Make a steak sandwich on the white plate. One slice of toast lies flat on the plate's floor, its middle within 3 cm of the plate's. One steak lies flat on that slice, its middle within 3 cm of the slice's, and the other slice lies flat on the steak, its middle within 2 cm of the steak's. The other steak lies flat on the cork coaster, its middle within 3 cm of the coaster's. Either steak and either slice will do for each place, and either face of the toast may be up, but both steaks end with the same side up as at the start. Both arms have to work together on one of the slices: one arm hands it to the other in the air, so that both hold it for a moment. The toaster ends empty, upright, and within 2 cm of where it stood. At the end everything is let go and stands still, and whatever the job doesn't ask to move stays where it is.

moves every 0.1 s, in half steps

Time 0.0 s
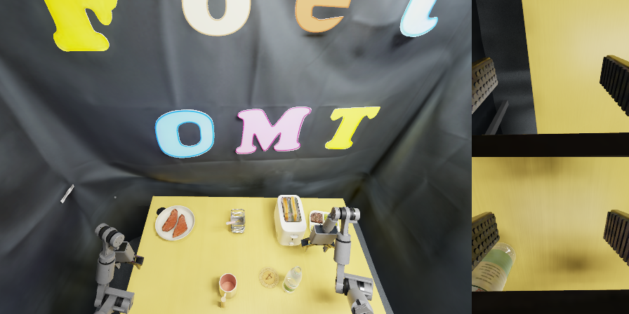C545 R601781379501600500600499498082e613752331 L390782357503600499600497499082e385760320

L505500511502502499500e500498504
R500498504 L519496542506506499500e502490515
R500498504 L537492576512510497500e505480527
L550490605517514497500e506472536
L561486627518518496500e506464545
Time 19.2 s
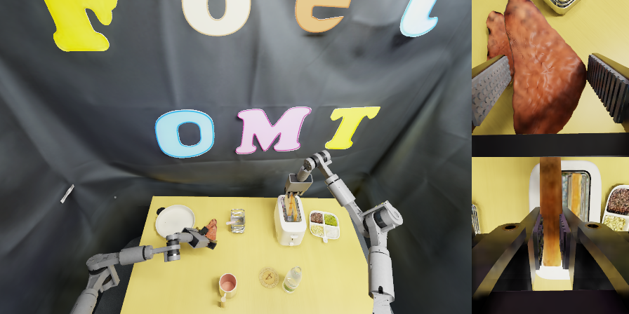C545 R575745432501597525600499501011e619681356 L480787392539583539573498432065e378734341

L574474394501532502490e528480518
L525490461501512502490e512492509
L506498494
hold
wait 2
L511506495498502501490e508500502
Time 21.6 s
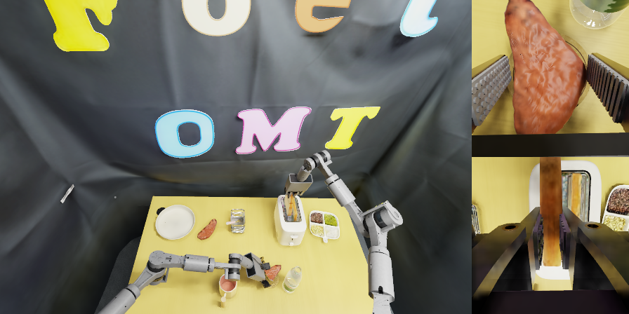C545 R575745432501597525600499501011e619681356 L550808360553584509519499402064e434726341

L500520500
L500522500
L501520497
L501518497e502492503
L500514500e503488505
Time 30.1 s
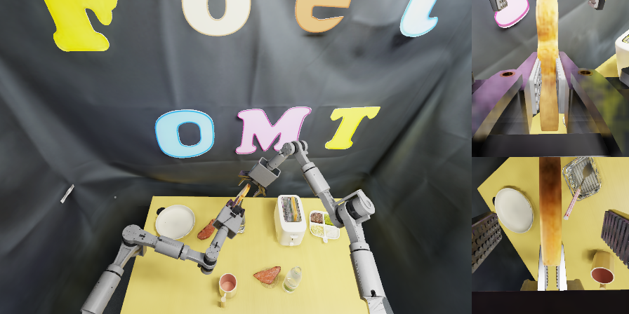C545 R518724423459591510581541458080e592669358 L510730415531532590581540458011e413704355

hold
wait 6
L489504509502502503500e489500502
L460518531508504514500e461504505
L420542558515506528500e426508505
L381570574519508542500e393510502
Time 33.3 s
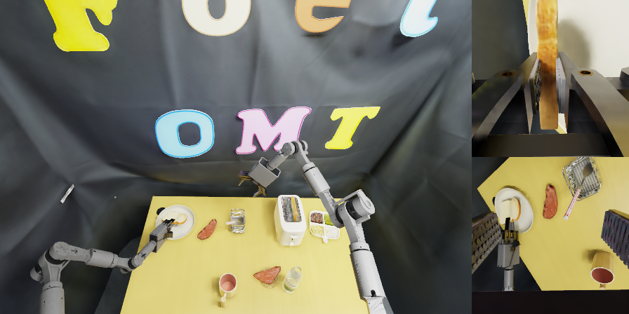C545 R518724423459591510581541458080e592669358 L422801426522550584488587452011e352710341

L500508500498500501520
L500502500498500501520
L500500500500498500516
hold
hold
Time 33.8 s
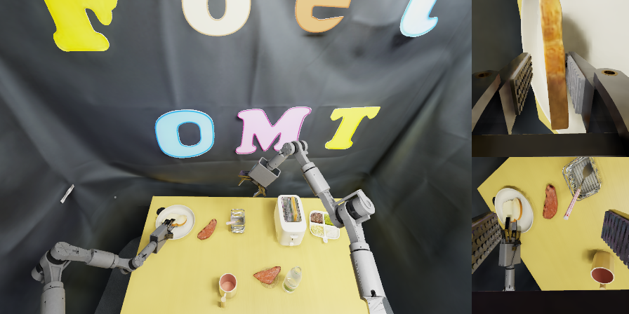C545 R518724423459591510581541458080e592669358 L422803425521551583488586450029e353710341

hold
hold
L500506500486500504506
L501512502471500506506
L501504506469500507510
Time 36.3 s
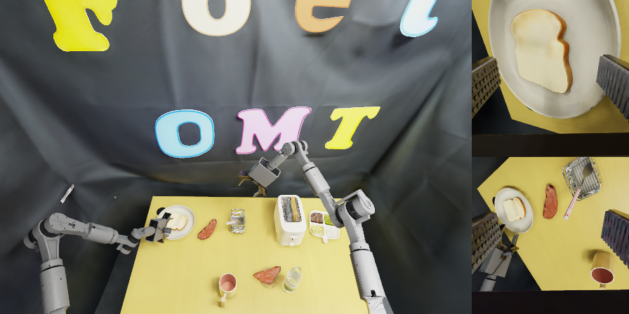C545 R518724423459591510581541458080e592669358 L421797416516582555480557420078e361676349

hold
R504502502502500499500e504500500
R519512512506496494500e512498500
R540524523512492488500e521496499
R555536529517490485500e534492498
R576546533516486481500e543490497
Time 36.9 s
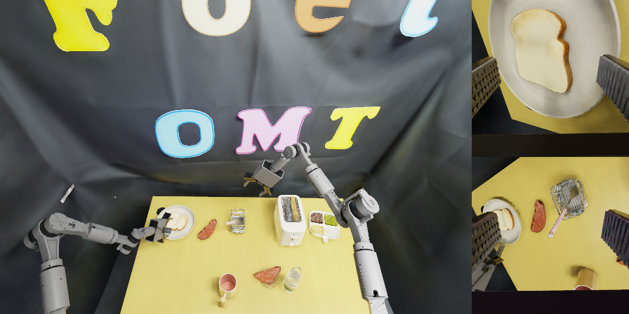C545 R527731428467593516588537468080e597668357 L421797416516582555480557420078e361676349

R595554533516484476500e544488495
R606560532518484475500e551486492
R621566525514484473500e555486490
R628568518510482470500e549486489
R628566511507482473500e548484487
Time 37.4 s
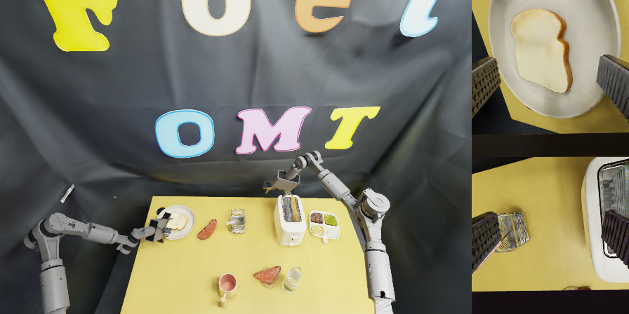C545 R558748435487596524598516489080e610665355 L421797416516582555480557420078e361676349

R625560501504486476500e547484485
R619554495503488477500e543484486
R603544491500490481500e535488488
R577532493499494487500e527490491
R545518494500496493500e515494493
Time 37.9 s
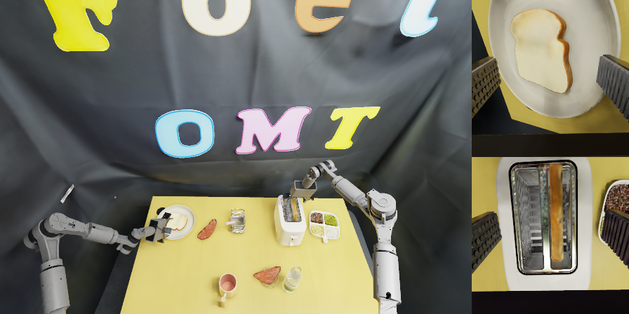C545 R584760434501597525600499498080e619662352 L421797416516582555480557420078e361676349

R517506497e508496498
R504502500
hold
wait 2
L502498508502496499500e504502502
L512492528503490498500e514508508
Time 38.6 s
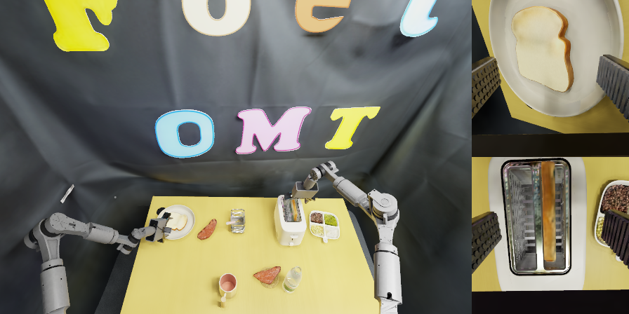C545 R585760433501597525600499499080e620661352 L421796418514582556482557420078e362677350

L526486547503484493500e526516512
L544480565504476488500e535526516
L555480572504468484500e546536519
L567484567501464478500e554542519
L576492552495460473500e558548519
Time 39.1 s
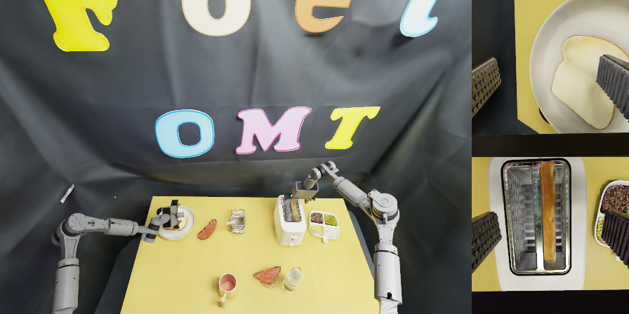C545 R585760433501597525600499499080e620661352 L433791435509579561514559421078e374685354

L583502532487456468500e560554515
L586516511481454465500e563558511
L591530484474454464500e562560506
L594538462467458464500e562558502
L593542448465462465500e555554497
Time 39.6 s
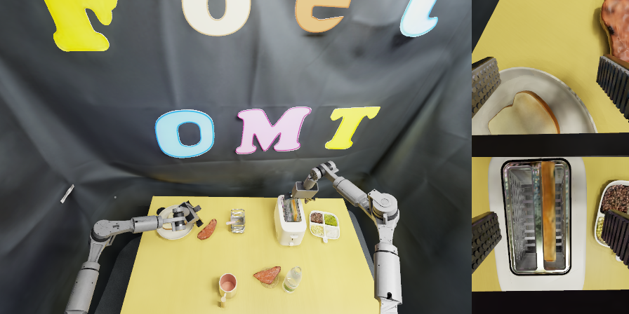C545 R585760433501597525600499499080e620661352 L456798433512589545563528428078e389699356

L584540442465466470500e549550496
L572534442468474475500e539542495
L557526451474482481500e529532494
L533514470484488489500e518518496
L514506489495496496500e506508499
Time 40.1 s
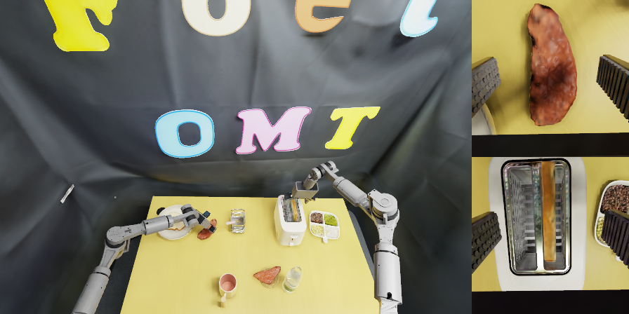C545 R585760433501597525600499499080e620661352 L470804422522594527579500438078e398708355

L503500498
hold
hold
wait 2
R497508499500500500493 L500510500500500500495
R496518500500500500493 L499520498500500500495
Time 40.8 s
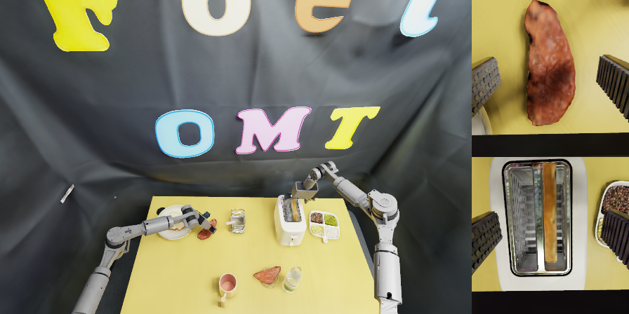C545 R585761434501597526600499499076e620662352 L470806421522594527579499438076e398709355

R497522499500502500486 L496522498500500500493
R499524498500502500486 L498522497500500500494
R502524499500500500486 L499522498
R500524500500500500486 L500522500
R500524500498500501486 L500520500
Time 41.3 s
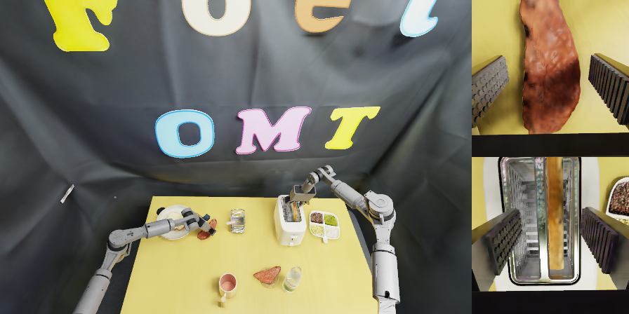C545 R584767433500597525600500499047e620665353 L470811421522594527579499439068e399712354

R500524500498500501486 L499520498
R502522499500500500492 L499518498
R501518497 L500516500
R500510500499500498486 L500508500498500501493
R500504500499500498493 L501502497498500501493
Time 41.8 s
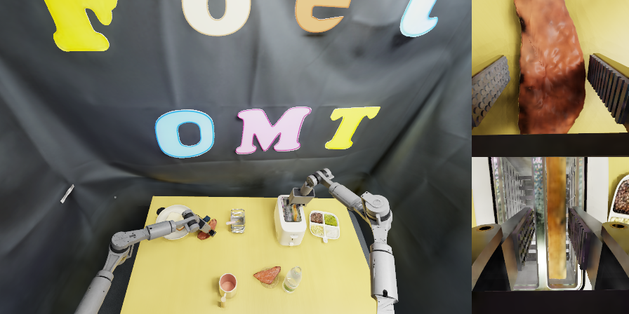C545 R584772433500597525600500499025e619667354 L470815421522594527579499439063e400714353

R500500500500500500486 L502500499500500500486
R500500500500500500488 L500500500500500500486
R500500500500500500493 L500500500500500500486
R500500500500500500496 L500500500500500500486
L500500500500500500493
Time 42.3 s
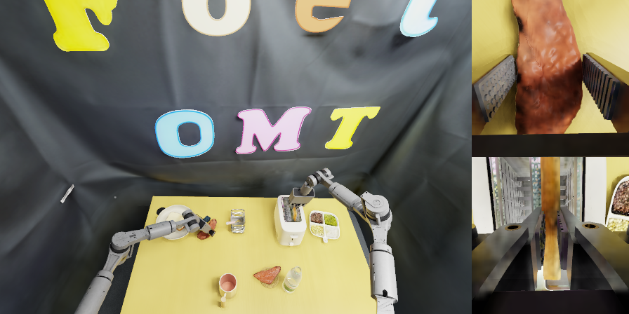C545 R584772434501597525600499499009e619667354 L471815421522594526579499439057e400714353

L500500500500500500493
L500500500500500500493
hold
hold
R500488500 L500494500
R500476500 L500486500
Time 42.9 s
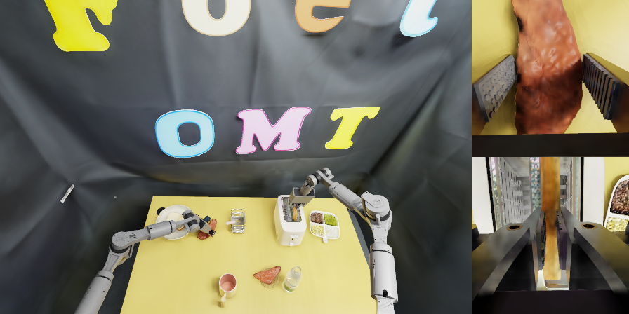C545 R585771433501597525600499499008e619667354 L471815421522594526579499438057e400714354

R500472500 L500484500
R500472500 L499482503
R500472500 L501482502
R500472500 L501484502
R501472502 L500484500
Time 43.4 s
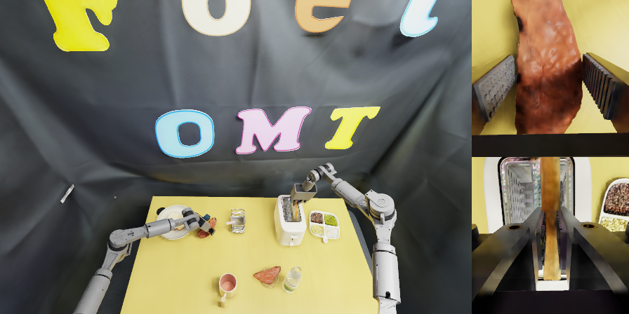C545 R585763433502597525600499499008e619663352 L470810421522594526579499438057e399712354

R499474503 L500484500
R498474501 L501484502
R500474500 L501484502
R500472500 L500484500
R501470502 L500484500
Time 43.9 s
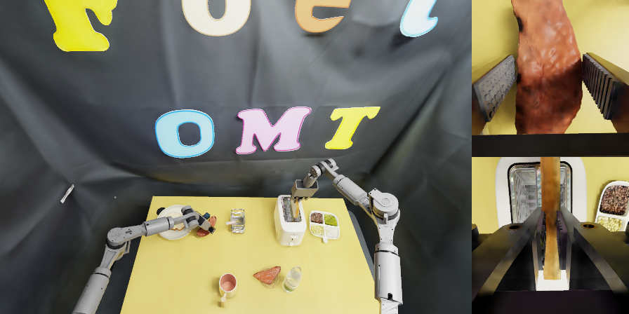C545 R584756433501597525600499499008e619659351 L470806421522594526579499438057e398709355

R501472502 L501482502
R500472500 L500482500
R498472501 L500482500
R499476503 L501486502
R501488502 L501492502
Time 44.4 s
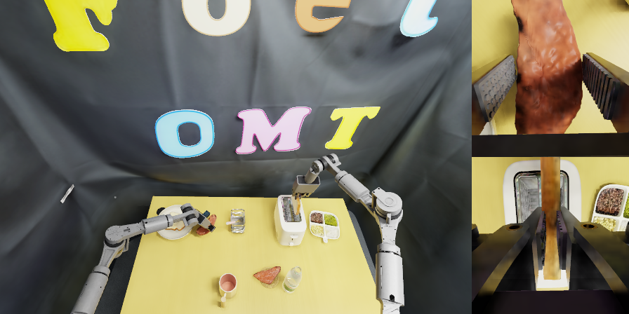C545 R584749433501597525600499499008e619656351 L471802421522594526579499438057e396707355

hold
hold
hold
L446502519499486498490e465506496
L322508554499456498490e392518484
L223510568500436500490e344522466
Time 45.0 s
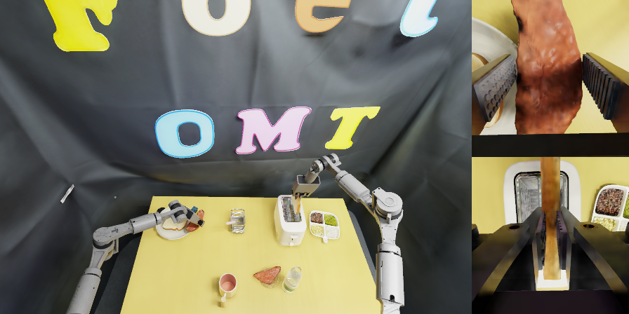C545 R584749434501597525600499499008e619656351 L446802429517594530590498457057e385708354

L262506544501450502490e370514464
L393504513501480502490e445506482
L484500500
hold
hold
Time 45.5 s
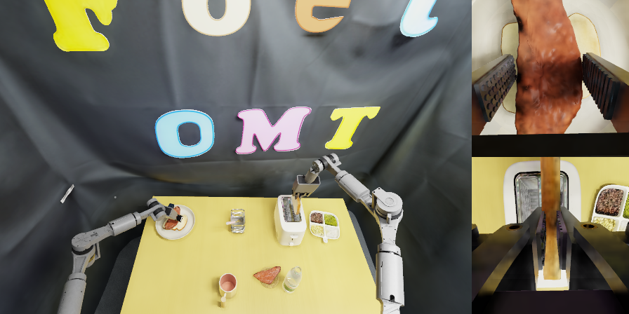C545 R584749434501597525600499499008e619656351 L423803432510594533596500471057e370710350

hold
L500512500
L500522500
L502526499
L500526500
L499514498
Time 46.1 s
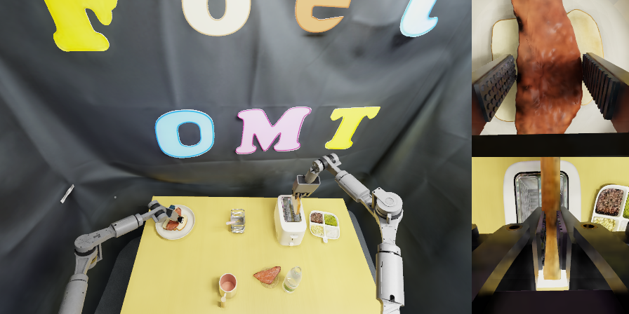C545 R584749433501597525600499499008e619656351 L423808432510594533596499472057e371712349

L499510498
L500514500
L502510499500500500514
L502502499500500500513
L500500500500500500511
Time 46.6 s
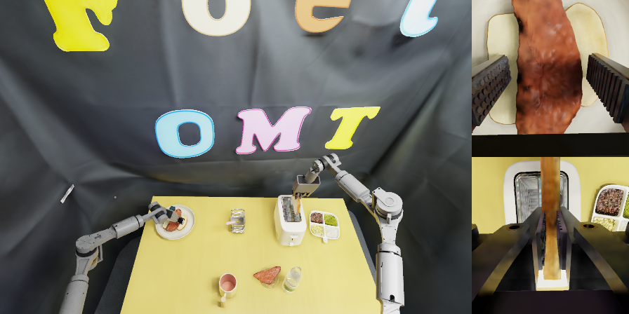C545 R584749433501597525600499499008e619656351 L424810432510594533596499472066e372714349

hold
hold
hold
hold
L500488500500500500513
L500476500500500500513
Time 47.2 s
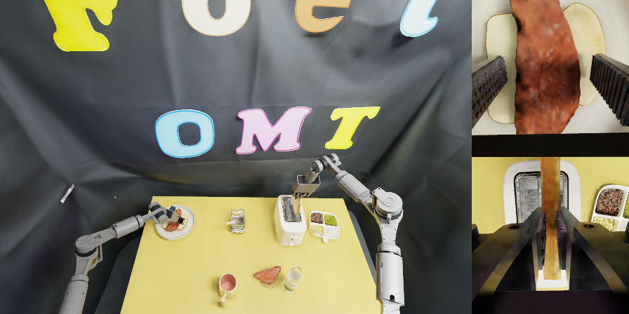C545 R584749433501597525600499499008e619656351 L424809432510594533596499471073e372713349

L500472500500500500511
L498472501
L501472502
L501472502
L501476502
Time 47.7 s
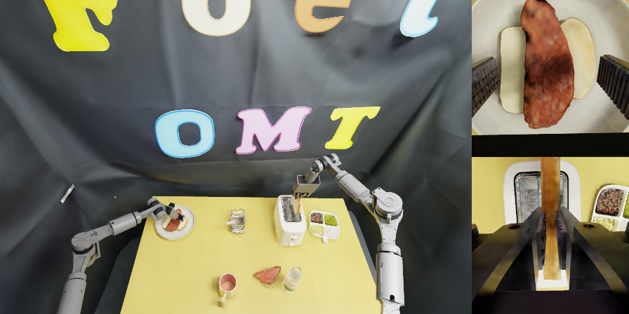C545 R584749433501597525600499499008e619656351 L424801432510594533596500471079e370709350

L498486501
hold
hold
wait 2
L506500499e505500501
L515500493501502509500e518500506
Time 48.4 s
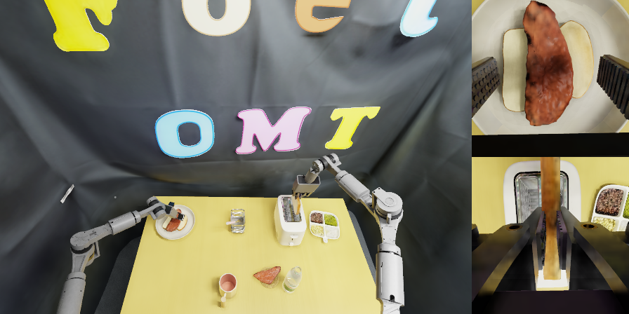C545 R584749433501597525600499499008e619656351 L424800432509594533596501472079e371708350

L528496488503506517500e535498511
L546488486508510521500e547496516
L557478489515510528500e561492519
L570464492521512531500e575490520
L582444497529514532500e583488517
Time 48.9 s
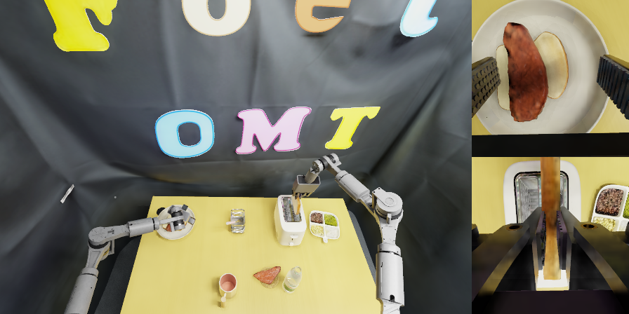C545 R584749433501597525600499499008e619656351 L438793429489588546590529467079e386707354

L596424500538514528500e588486514
L615404500547514520500e592484509
L627386493553516514500e594482504
L636376481556518508500e593480499
L645372465556522499500e590480494
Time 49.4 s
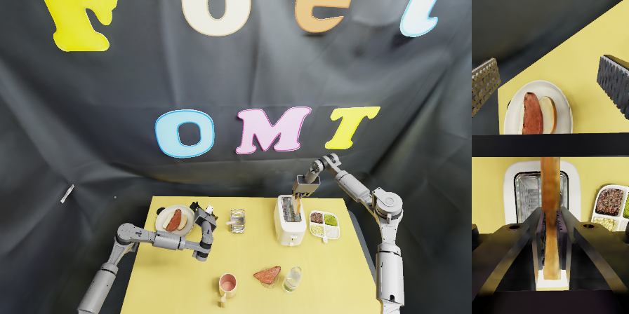C545 R584749433501597525600499499008e619656351 L469764427486554583580555477079e410702356

L643372450554524493500e584480491
L630380437550522486500e576482486
L616398432541522482500e564484487
L594416436533522485500e551486488
L566440446523516488500e538490489
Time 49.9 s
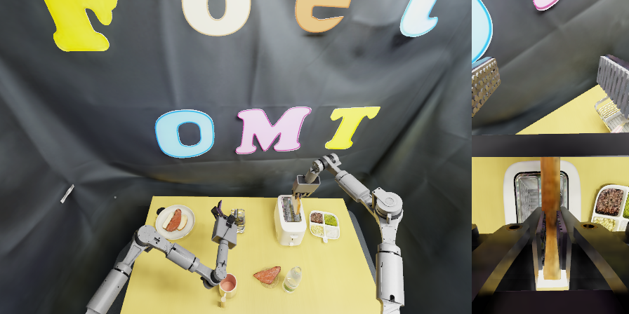C545 R584749433501597525600499499008e619656351 L499736412508517598584552484079e427698353

L538468465512508493500e522496494
L513490487e508498498
hold
hold
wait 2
R453490503501502509500e488502503
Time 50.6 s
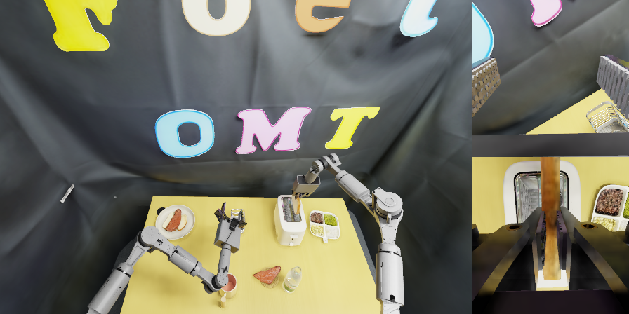C545 R583749434500597525600500498008e617657351 L503733408511514598585551483079e430698352

R336468508501508532500e453508515
R222440501499514557500e415514521
R174418476491514566500e398518520
R212412458485510560500e402518515
R310438461487506541500e434512507
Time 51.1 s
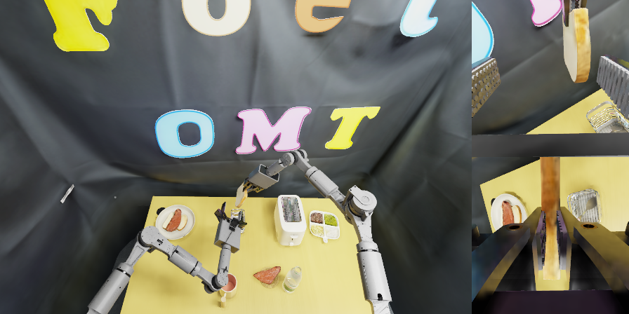C545 R514731429456587521587548485008e598660355 L503733408511514598585551483079e430698352

R429478483495502515500e473506502
R489498497
hold
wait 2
L500504516e494500501
L500510547e484500505
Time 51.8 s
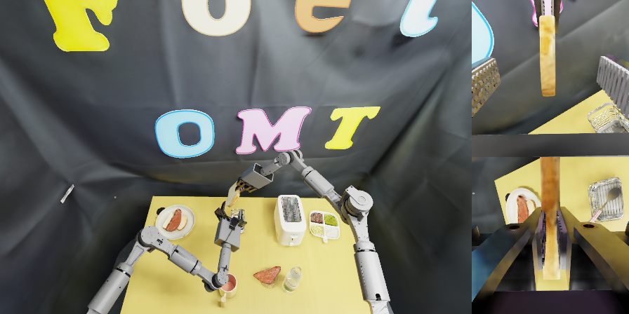C545 R509729428452586520585551484008e595660355 L503733411511513598585551484079e430698352

L496510551e483498506
L494504525e490498503
L496500505
hold
hold
hold
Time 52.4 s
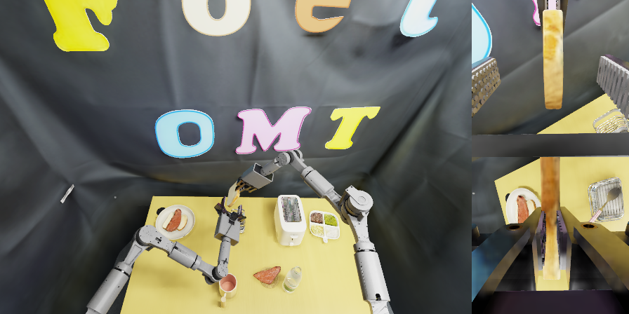C545 R509729428452586520585551484008e595660355 L502734416511513599585551484079e428697353

L500500500500500500460
L502500499500502500460
L500500500500500500460
L498502501500500500460
L500500500500500500476
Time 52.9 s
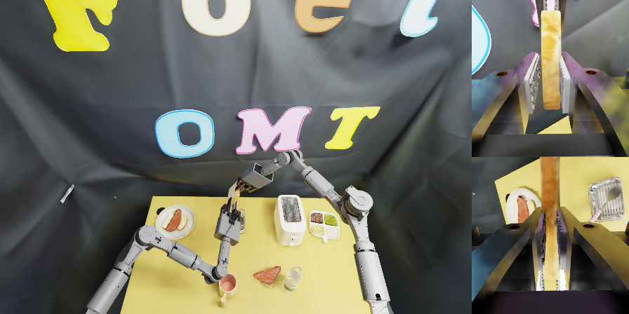C545 R509729428452585520584551484008e595660355 L503734416512513598585551483012e428697353

L502500499500500500491
hold
hold
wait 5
R500500500500500500540
R500500500500500500540
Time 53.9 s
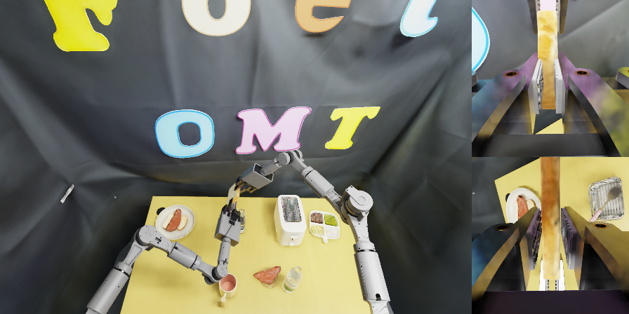C545 R509729427452586520584551484027e595660355 L503734416512513598585550483008e428697353

R500500500500500500540
R500500500500500500540
R500500500500500500532
R500500500500500500520
R500500500500500500508
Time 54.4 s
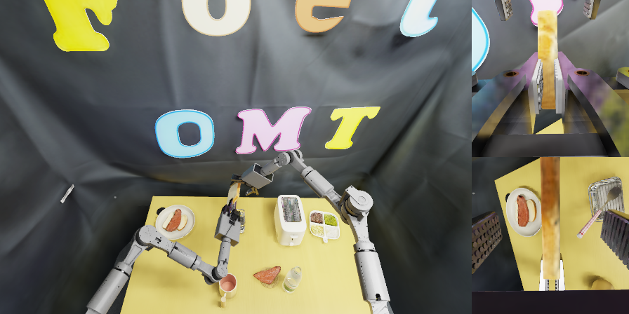C545 R509729427452586520585551484079e595660355 L503734416512513598585550483008e427697353

hold
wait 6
L491502508502502503500e489500505
L463512532507504515500e460502511
L427528556510508529500e423506519
L388550570513510544500e387508522
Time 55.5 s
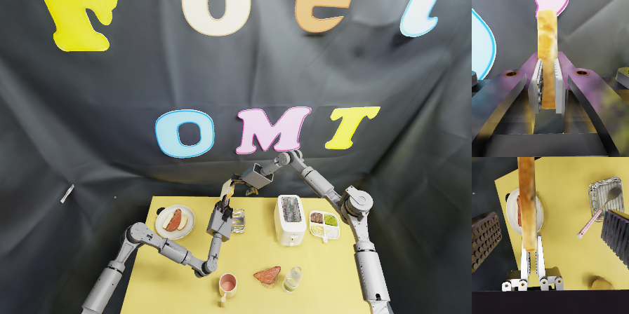C545 R509729427452586520584551484079e595660355 L492738424515509598574564483008e415698355

L355576570511512557500e364512515
L327606554506514564500e346510505
L306632527499516568500e339508490
L292646498493516570500e340504476
L295646470488516566500e357500465
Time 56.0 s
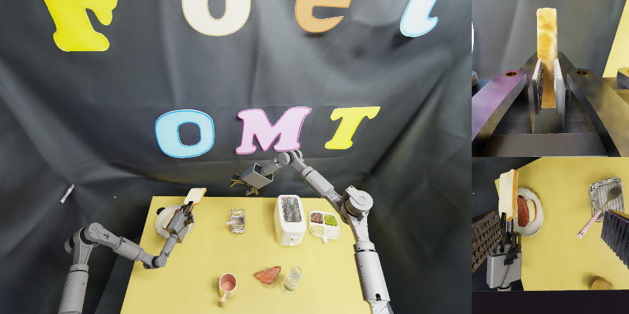C545 R509729427452586520584551484079e595660355 L445770431525520595519595475008e377700354

L315632451485514556500e380498461
L354602448486508542500e411498465
L410560464490504522500e448498476
L466522486497502507500e480498491
L493502500
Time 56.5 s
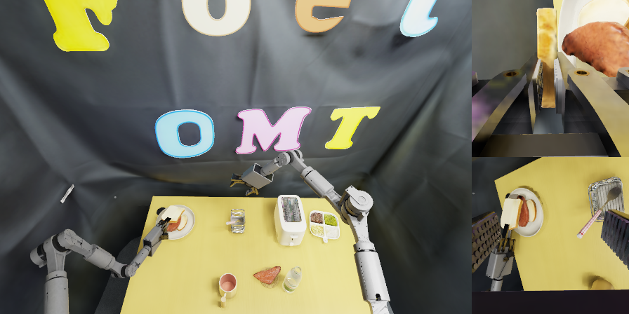C545 R509729427452586520584551484079e595660355 L419789421524536590491593466008e359700348

hold
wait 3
L500510500
L500520500
L501524497
L501524497
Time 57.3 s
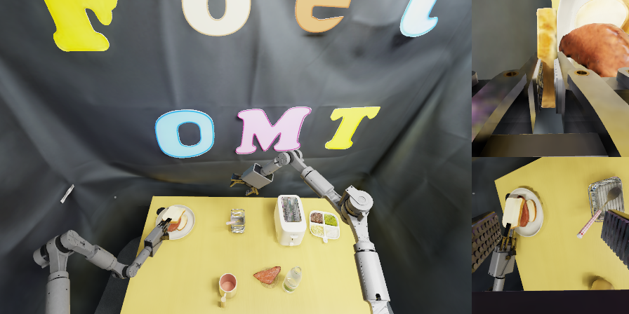C545 R509729427452586520584551484079e595660355 L420792422524535591492594466008e360702348

L500522500
L500516500
L499508498500500500523
L499502498500500500523
L500502500500500500518
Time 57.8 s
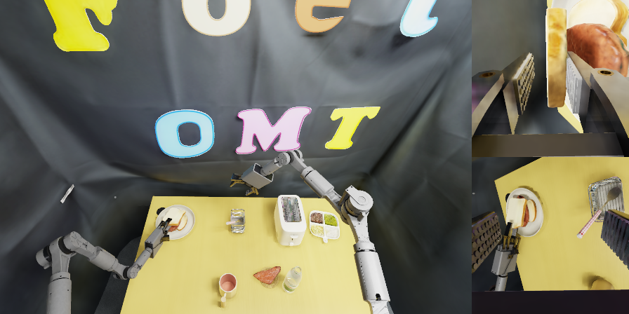C545 R509729427452586520584551484079e595660355 L420795422524535591492594466028e361704348

hold
hold
hold
hold
L501504502484500505500
L501510502470500509500
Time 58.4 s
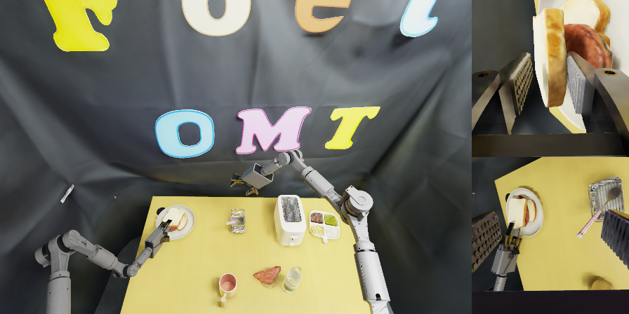C545 R509729427452586520584551484079e595660355 L420798421523544587489590457029e361700349

L501502506469500507508
L501502506467500508508
L501502509469500510510
L503500510470500509506
L502500508469500507508
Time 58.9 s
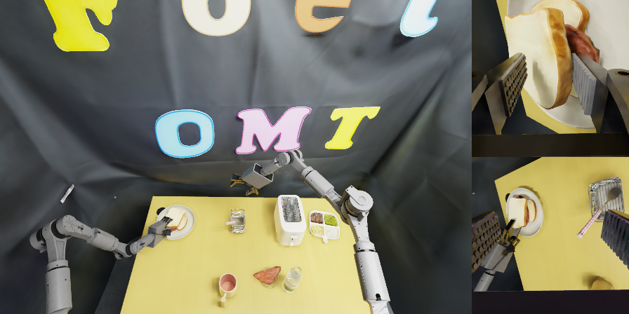C545 R509729427452586520584551484079e595660355 L420800421518571568483571431039e366681352

L502500511470500509506
L502498503476500507506
L500498496483500506500
L498496489492500502500
L496492486
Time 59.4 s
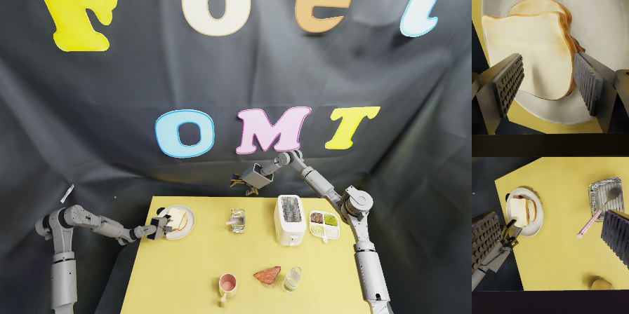C545 R509729427452586520584551484079e595660355 L419801420514582555480557420044e375670354

L496488486
L498478492
L499474494500500500526
L499476494500500500526
L499474494500500500529
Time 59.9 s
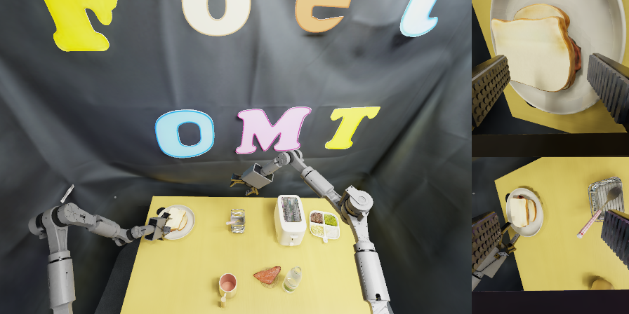C545 R509729427452586520584551484079e595660355 L419795417515583554480556420069e373664352

L497472495500500500514
L499472494500500500508
L499472494
L500472496
L499472494
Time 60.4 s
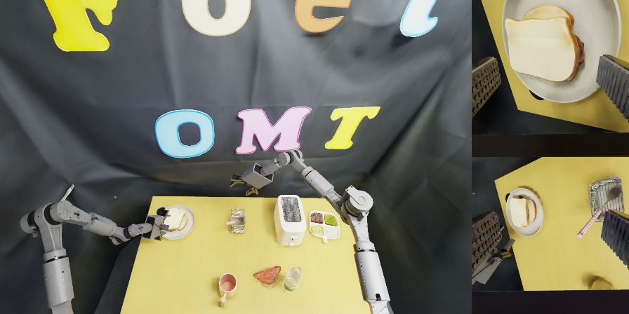C545 R509729427452586520584551484079e595660355 L419788415515583555480557420078e372658350

L499472494
L499484498
L499494503
hold
hold
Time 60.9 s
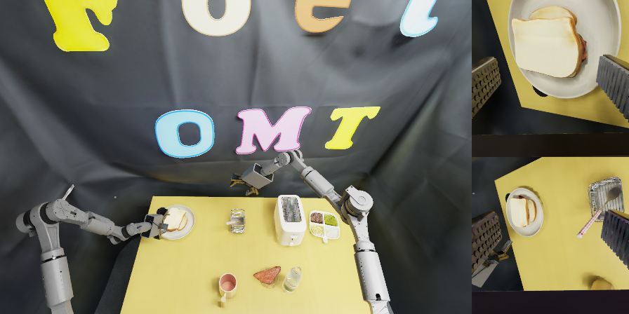C545 R509729427452586520584551484079e595660355 L419785415515582555480557420078e372655349

hold
hold
hold
hold
hold
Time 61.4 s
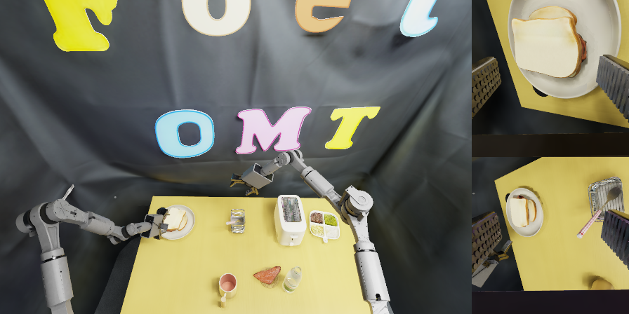C545 R509729427452586520584551484079e595660355 L419785415515582555480557420078e372655349

hold
hold
hold
hold
hold
